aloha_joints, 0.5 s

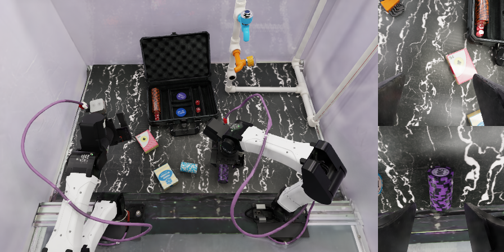R joints 50 86 61 -58 9 57, 166 -104 81, 19 -3 -98, -12 -99 0, 65. L joints -4 41 45 -37 -9 -14, 249 302 206, 84 9 -53, 19 -97 13, 91. Camera -177 18 954, 51 2 -86, 0 -100 -2
[-0.077, 0.711, 0.783, -0.637, -0.155, -0.249, 1.00, 0.874, 1.509, 1.063, -1.020, 0.164, 0.992, 0.72]

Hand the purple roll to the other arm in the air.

[-0.077, 0.711, 0.783, -0.637, -0.155, -0.249, 1.00, 0.870, 1.551, 0.958, -0.872, 0.167, 0.986, 0.73]
